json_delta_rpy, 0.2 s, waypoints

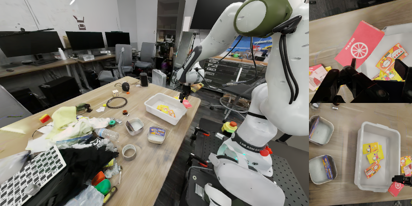R 394 -285 146, 0 1 -100, 29 96 1, 74. Camera 276 507 657, 37 -72 -59, -87 -48 3

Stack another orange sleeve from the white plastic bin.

{"arm": {"position": {"x": 19.9, "y": 19.4, "z": 0.6}, "rotation": {"roll": -0.2, "pitch": -0.1, "yaw": 32.2}}}
